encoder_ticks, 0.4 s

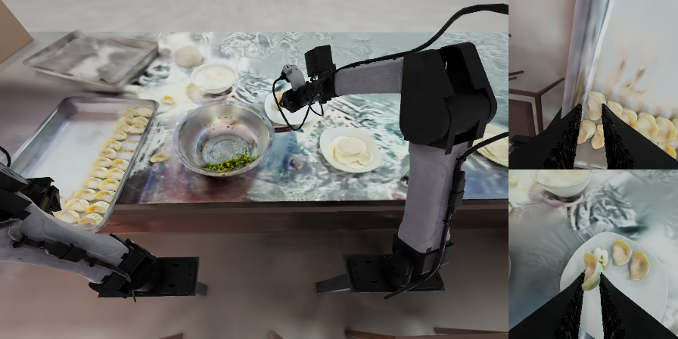R joints 17 125 88 -10 -15 -15, 528 -69 61, 55 44 -71, 62 -79 0, 22. L joints 59 93 58 -51 -5 -40, 133 533 48, -4 11 -99, 99 16 -3, 30. Camera -59 51 541, 54 -2 -84, -2 -100 1
2245,3475,3054,1934,1877,1878,22,2719,3106,2709,1468,1985,1588,30

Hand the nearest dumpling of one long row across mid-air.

2247,3490,3034,1974,1880,1879,22,2699,3077,2632,1597,1924,1570,30
